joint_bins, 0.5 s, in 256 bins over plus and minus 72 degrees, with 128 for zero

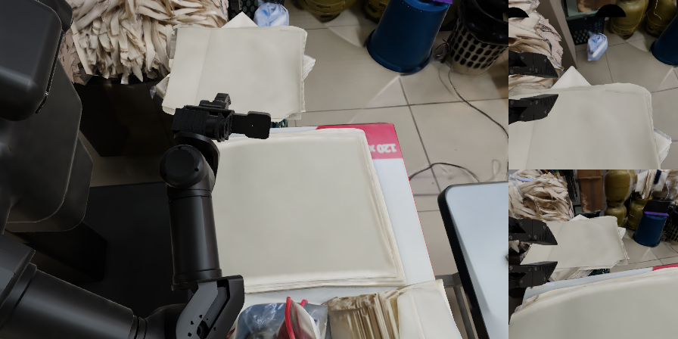R joints -54 -22 82 -120 -140 -17 -55, 309 204 120, 13 68 -72, -14 -70 -70, 30. L joints -115 84 -124 -87 64 74 -7, 362 660 59, 5 34 -94, -17 -92 -35, 30. Camera 348 -342 886, 3 44 -90, 100 -7 0

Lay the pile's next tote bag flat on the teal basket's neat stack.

128 128 128 128 128 128 128 72 127 128 128 128 127 129 128 72
